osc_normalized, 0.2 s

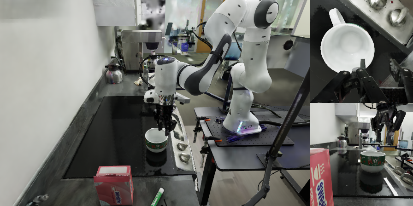R 476 221 158, 0 -2 -100, -61 79 -1, 41. Camera 533 835 670, -2 -86 -50, -100 2 0

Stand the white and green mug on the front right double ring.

[-0.019, -0.023, -0.017, -0.001, 0.005, 0.010, 0.01]
